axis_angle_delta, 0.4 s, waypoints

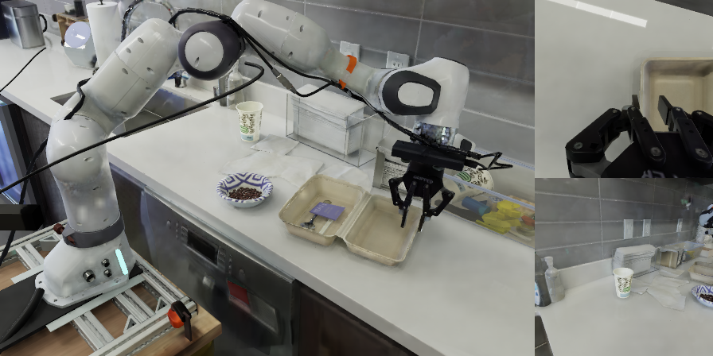R 465 -528 85, -34 -11 -93, -28 96 -1, 32. Camera -344 -898 688, 61 61 -50, 71 -71 0

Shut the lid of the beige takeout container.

position: -1.5 -0.3 -5.2; rotation: 0.65 -0.75 -0.11 1.0; gripper: 3.2
